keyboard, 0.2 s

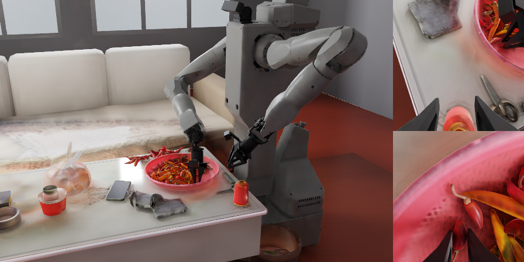R 4 864 1682, 1 93 -38, -99 7 15, 16. L 139 703 1533, -63 77 6, 9 -1 100, 38. Camera 886, 0 34 94, 100 0 0

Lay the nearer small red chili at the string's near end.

R> x9
